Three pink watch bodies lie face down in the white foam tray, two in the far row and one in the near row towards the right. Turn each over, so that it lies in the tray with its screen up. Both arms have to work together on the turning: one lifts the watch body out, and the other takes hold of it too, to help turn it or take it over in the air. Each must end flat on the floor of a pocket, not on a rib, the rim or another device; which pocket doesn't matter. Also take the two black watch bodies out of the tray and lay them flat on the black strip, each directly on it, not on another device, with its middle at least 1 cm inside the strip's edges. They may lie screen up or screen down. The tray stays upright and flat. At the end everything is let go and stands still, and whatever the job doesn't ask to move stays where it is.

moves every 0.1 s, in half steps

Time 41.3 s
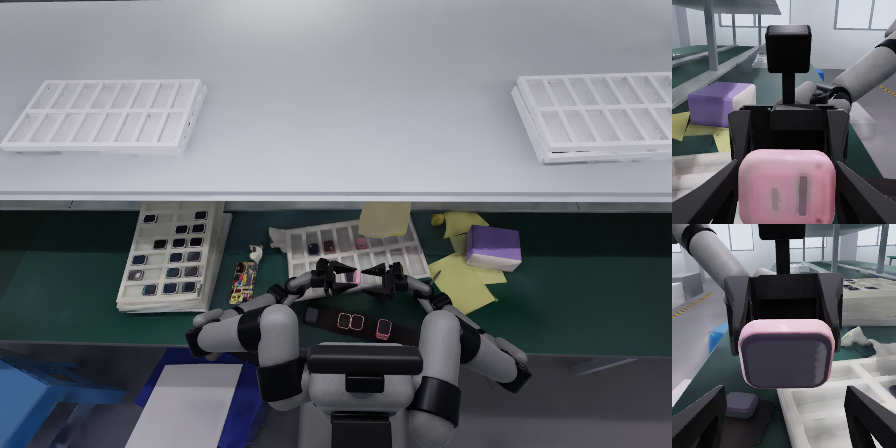C558 R512766360401490502502503600063e599735287 L509761360599490499499500400049e414721304

R463484502
R482492504
R493492500
R499492502
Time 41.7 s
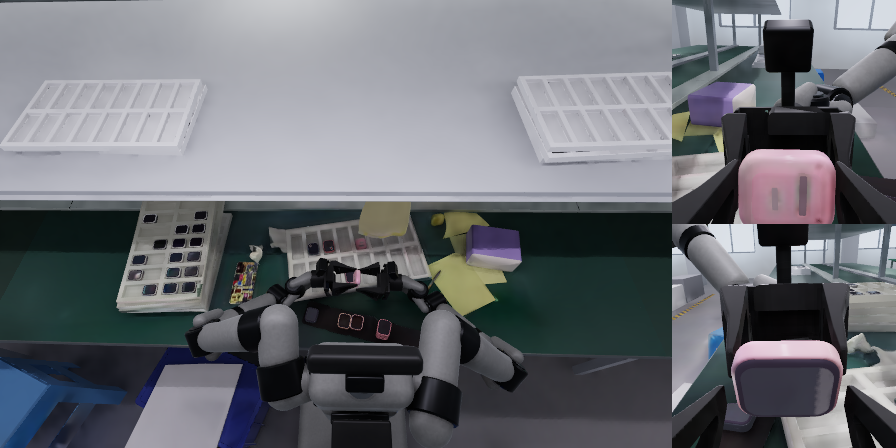C558 R509766360401489502502502600063e598736288 L509761360599490499499500400049e414721304

R499492502
R500494503
R502494501
R502496501
R500496500
hold
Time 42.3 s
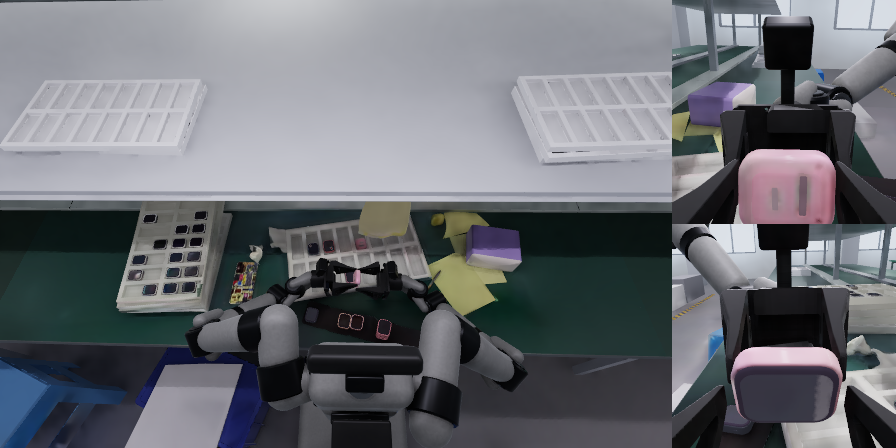C558 R509765360401489502501502600063e598736288 L509761360599490499499500400049e414721304

hold
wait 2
R500500500498500499460
R500500500498500499460
R500500500500500500460
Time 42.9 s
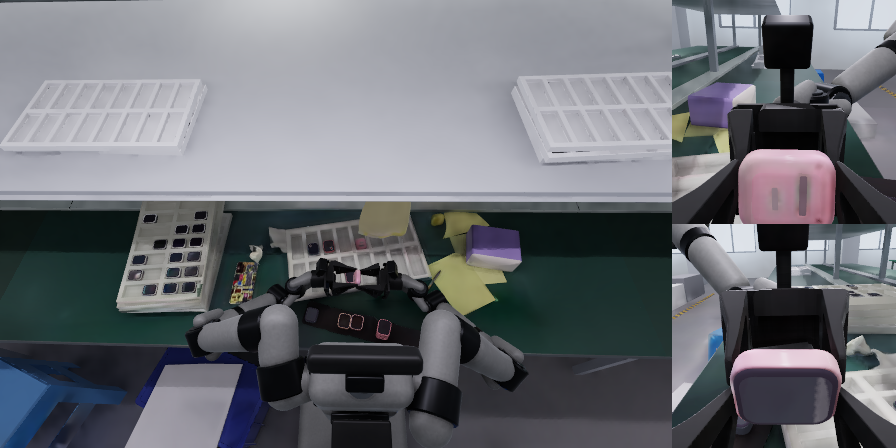C558 R509765360401489501501502600049e598736288 L510760360599489499499500400049e414721304

R500502500500500500460
R500500500500500500460
R500502500498500499460
L500500500500500500514
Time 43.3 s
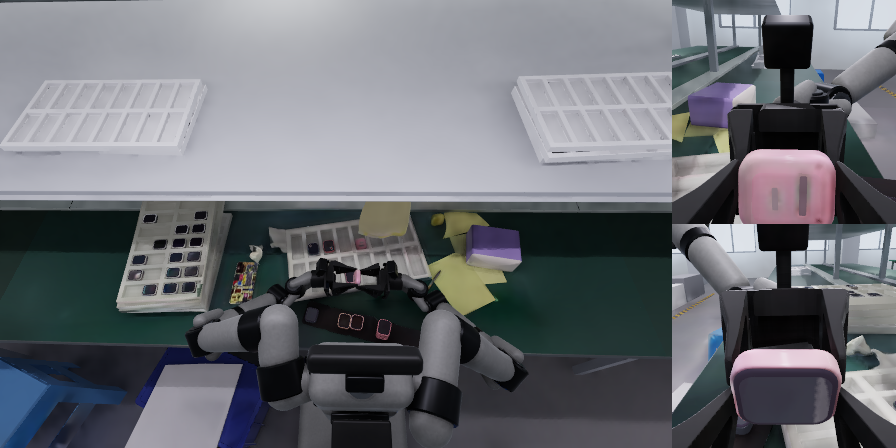C558 R509765360401489501501502600049e598736288 L510760360599489499499500400049e414721304

L500500500500500500512
L500500500500500500511
hold
hold
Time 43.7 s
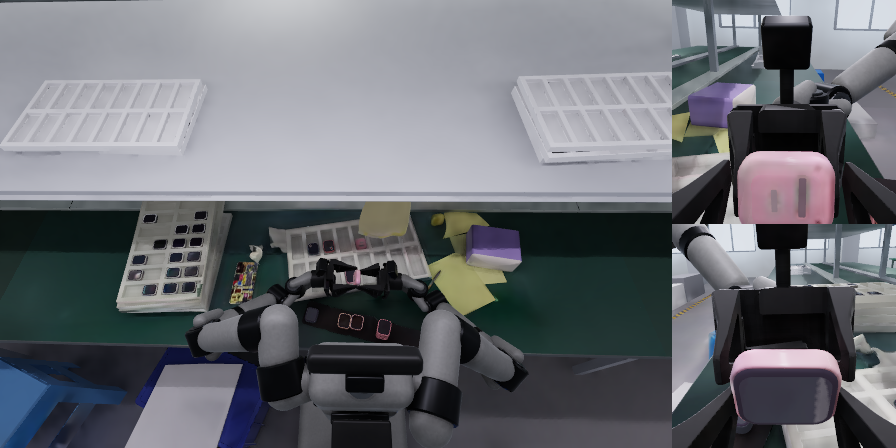C558 R509765360401490502501502600049e599735288 L510760360599489499499500400059e413721304

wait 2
R526502502502500494490 L473504502500500503500
R552506507502500487490 L445510506501500506500
R570518517503498462490 L436528532497496528500
R572522527508496443490 L441544558496492549500
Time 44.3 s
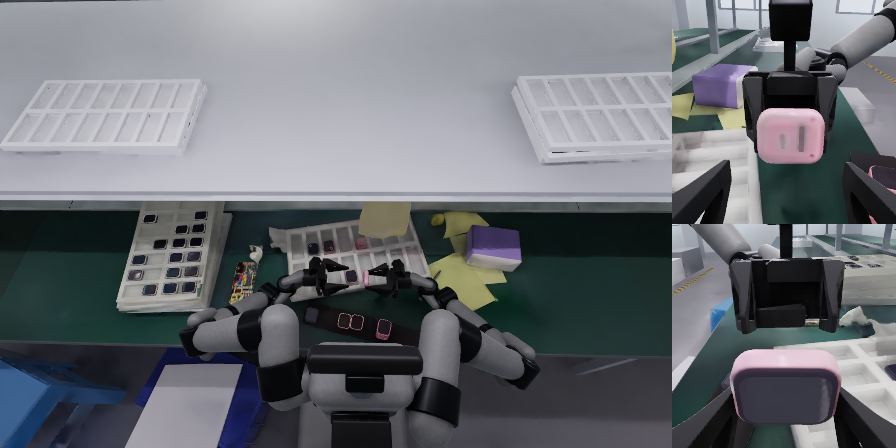C558 R517768361400507501501502600049e603728289 L502764363600501500500499400059e411716304

R572522531509494434490 L464540571496490559500
R574524531508494433490 L480538573496490562500
R572526527506494435490 L488544569494492561500
R570524527508494436490 L493540570496492559500
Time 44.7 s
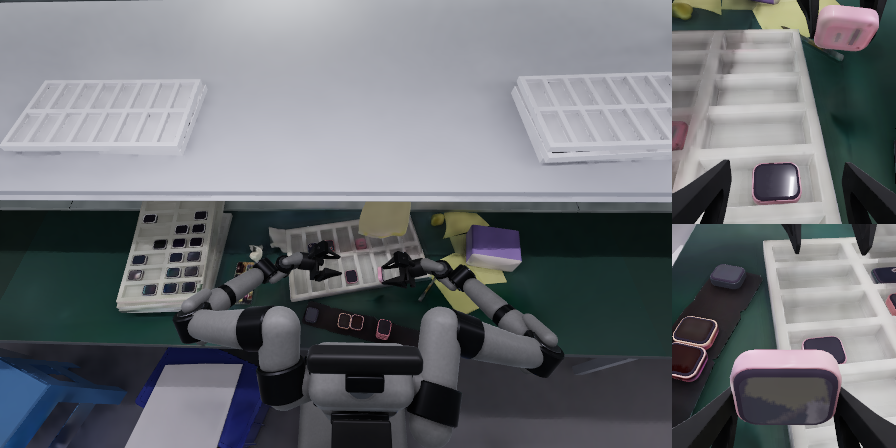C558 R532773367414551498497498600049e609712293 L496774378589544506508496400059e412706311

R567524528508494436490 L498540576496492559500
R567524528507494438490 L493544580495492564500
R564520528507492438490 L507538600498494553500
R561520528505492436490 L526532615499498544500
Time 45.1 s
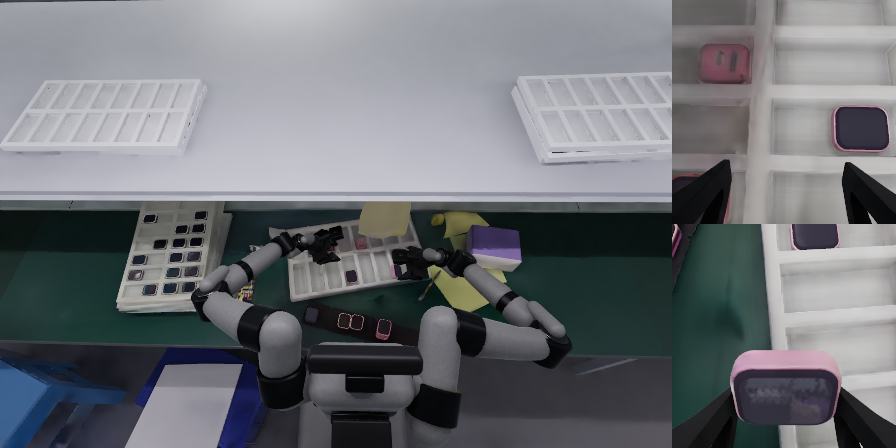C558 R546779373446584499492496600049e610705297 L494784396563577509516498401059e423704323

R557518528506492439490 L557532610498500533500
R554518528506492439490 L582532597499502524500
R561520528506494439490 L610522557499504512500
R563520530506494439490 L620520517
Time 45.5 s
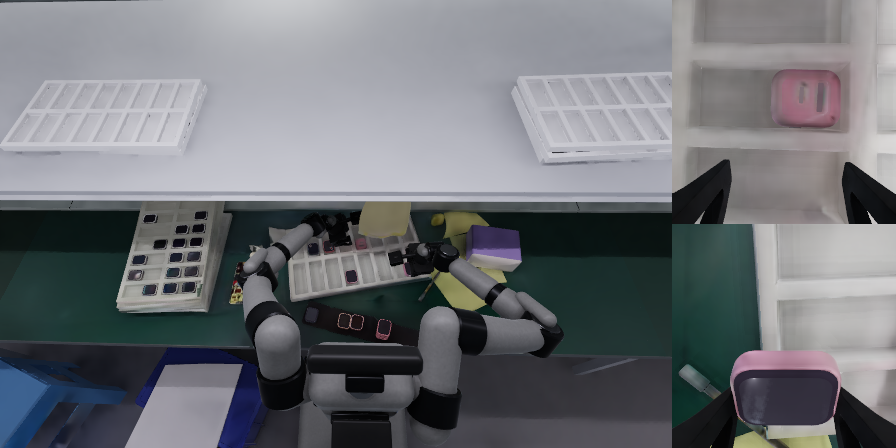C558 R559784378488599501486497599049e607705303 L507791413549587509516501401059e446709336

R556528545502496447490 L594516498
R544532558502498457490 L556516495497498500500
R519526554502498477490 L517520498
R502520541498498493490 L499520502
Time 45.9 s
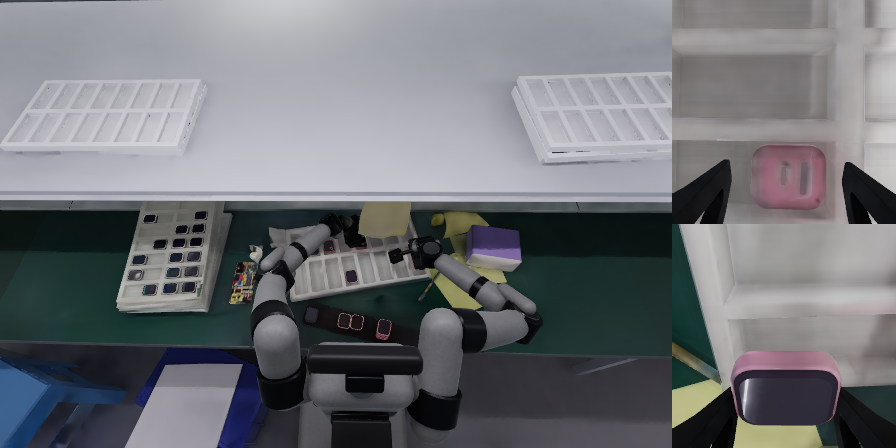C558 R567791387513599503484499599049e601709310 L517793413549587508516500401059e454711338

R501520518 L497520500e504518495
R502522504 L499520502e504518495
R502520501 L502514497
R503522502 L506506492
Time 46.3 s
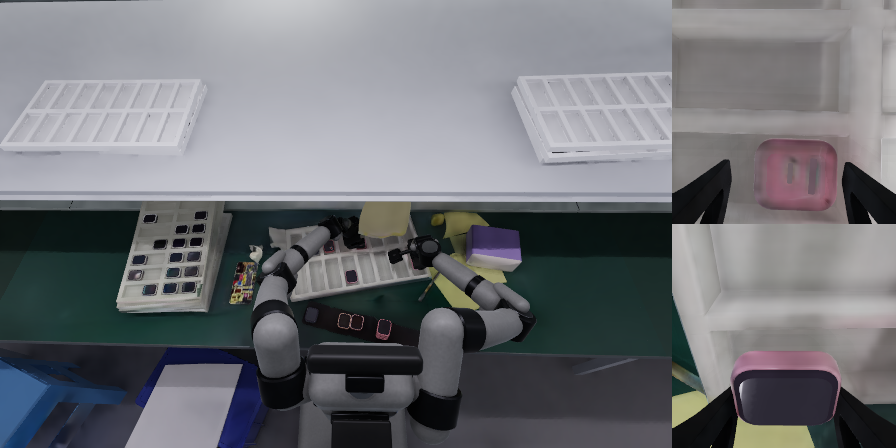C558 R567795388513599501484501599049e599712312 L516796414548587509517501402059e455714338

R502512504 L502500497
R501504506 L502500497
R501500506
R502500504 L502500497
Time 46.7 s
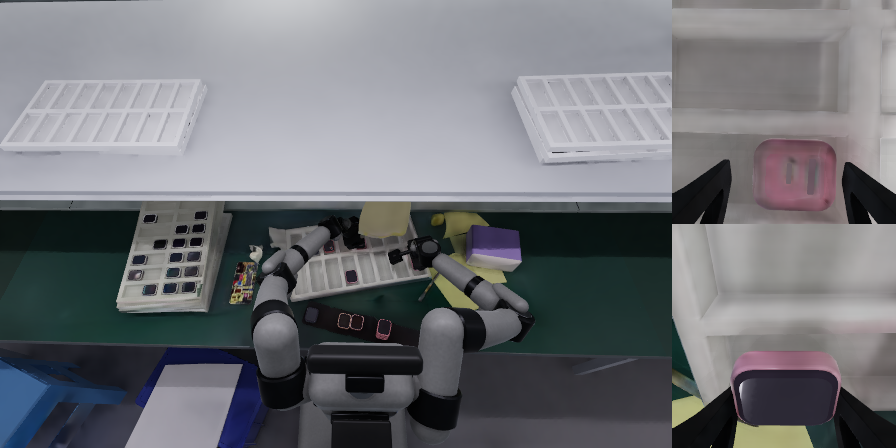C558 R568795388513599501484501599049e598712312 L516796413548587509517500401059e455714338

hold
hold
hold
hold
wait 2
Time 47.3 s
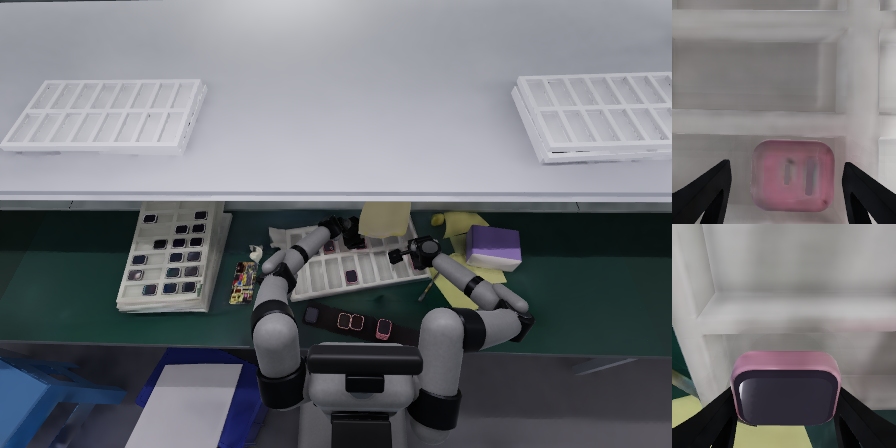C558 R568795388513599501484501599049e598713312 L516796413548587508517500401059e456714338

R500508500501498498490 L498502516500502500519
R504516498502496497490 L493504532500502500519
R501526496 L496504522502502501511
R501528496 L506500505
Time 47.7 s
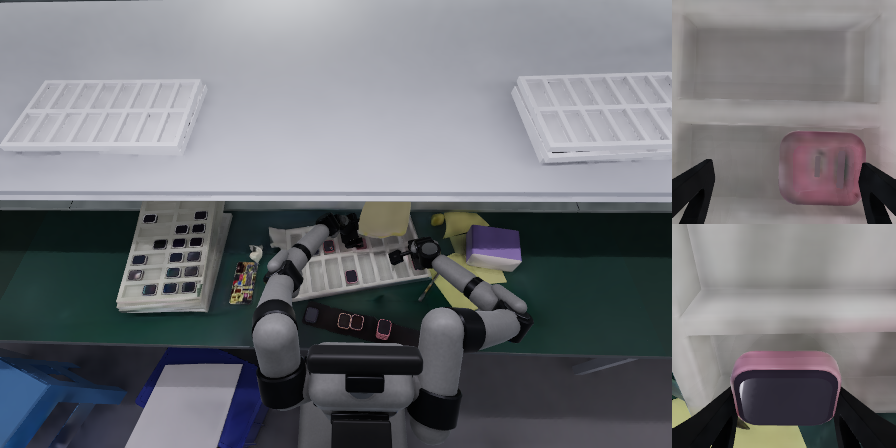C558 R569798389515599504482499598049e598714312 L515798417549587508517500401076e460713339

R498528496 L510506497
R501524498 L506518495500500500500
R501514498 L500518490
R498506499 L495516486
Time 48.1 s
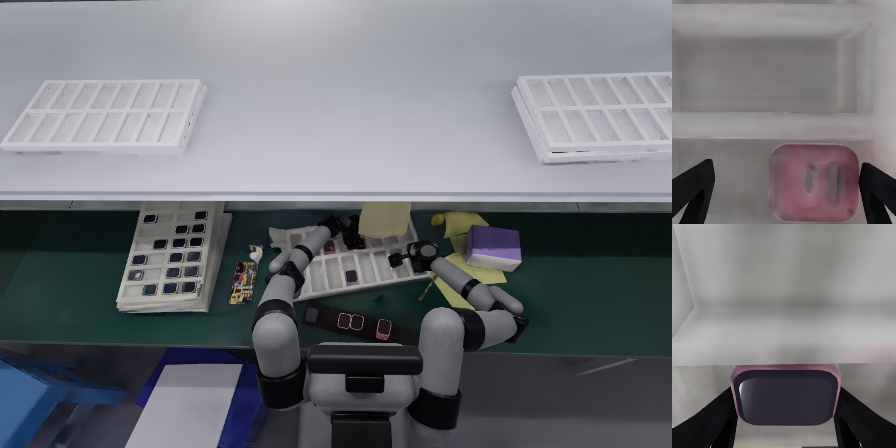C558 R569802389515599503482500598049e597716312 L516799416550586508516500401076e460714339

R498502499500500500514 L496506495
R498502499500500500511 L498506496
R500500497500500500510 L497506498499500502477
L495508496500500503477
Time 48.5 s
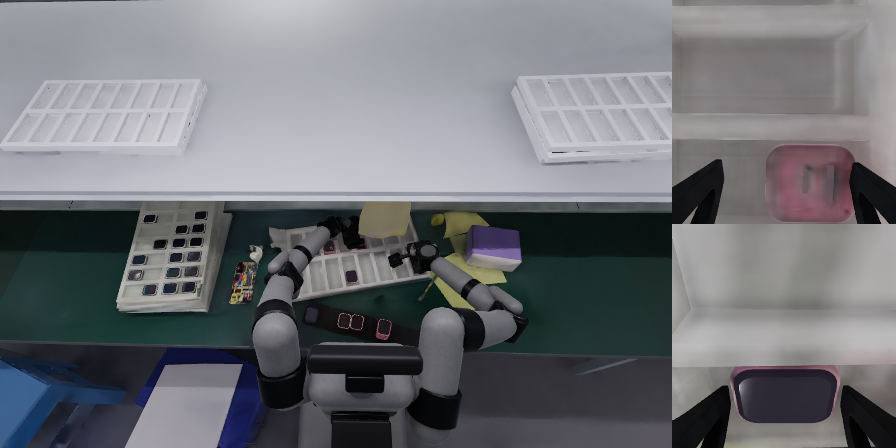C558 R569802389515599503482500598058e597716312 L517799416550586507515500401059e460715339

R507480498500500497500 L496506499500498503487
R512458497 L496506499
R505434476 L496498499500498503510
R499424452 L498488499502500501509
